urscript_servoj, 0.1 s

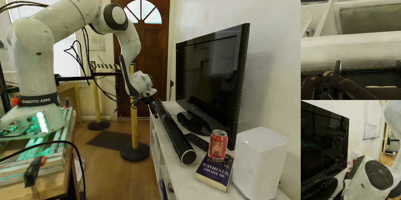R joints 23 55 -3 -101 -71 163 112, 609 229 35, 38 -18 -91, 39 92 -2, 87. Camera 167 -666 433, 39 88 -27, 92 -40 0
servoj([0.4007, 0.9620, -0.0488, -1.7567, -1.2424, 2.8425, 1.9583])
rq_move(1)

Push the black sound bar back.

servoj([0.4120, 1.0080, -0.0590, -1.7123, -1.2546, 2.8593, 1.9945])
rq_move(0)
